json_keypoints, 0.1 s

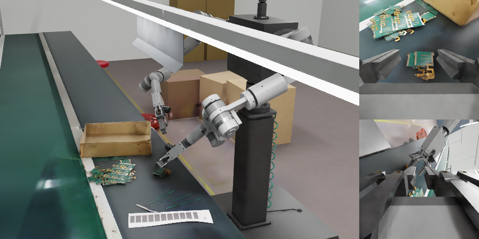R 368 -118 182, 14 85 -51, 41 42 81, 18. L 425 2 55, 47 -53 -71, -75 -66 0, 72. Camera 934 1677 917, -32 -88 -34, -94 34 0
{"right": {"points": [350.8, -220.3, 242.6, 359.8, -126.3, 166.1, 375.7, -110.4, 197.2]}, "left": {"points": [369.3, 65.2, 139.8, 390.4, -28.8, 54.5, 460.1, 32.0, 54.9]}}

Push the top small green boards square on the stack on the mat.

{"right": {"points": [350.9, -220.1, 242.6, 359.6, -126.5, 165.3, 376.3, -109.8, 198.0]}, "left": {"points": [368.9, 64.4, 137.5, 389.4, -30.2, 52.3, 460.7, 31.2, 53.3]}}
